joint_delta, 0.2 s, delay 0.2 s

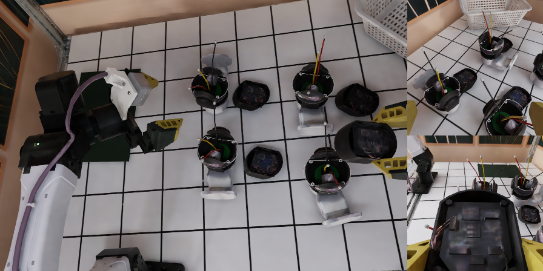R joints -4 83 64 -79 -74 -102, 236 -162 231, 3 96 -27, 100 -2 6, 60. L joints 8 66 58 -37 53 37, 302 207 261, 52 -74 -43, -81 -58 0, 91. Camera -10 -20 877, 36 22 -91, 8 -98 -20

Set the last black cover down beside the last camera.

R404514364515521397482 L500500500500500500501
